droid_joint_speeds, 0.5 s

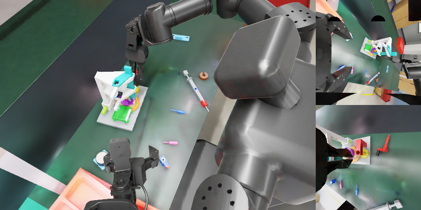R joints -78 -50 87 -98 164 -33 -64, 468 -153 110, -6 35 -93, -98 -22 -2, 8. L joints -59 101 -73 -154 77 32 1, 295 136 191, 40 -58 -71, -82 -57 0, 108. Camera 101 321 886, 25 -46 -85, -88 -47 0

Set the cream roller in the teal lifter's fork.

[-0.08, 0.03, 0.14, 0.04, -0.09, 0.03, 0.09, 1.00, 0.02, 0.00, 0.02, 0.00, 0.00, -0.01, 0.00, 0.00]
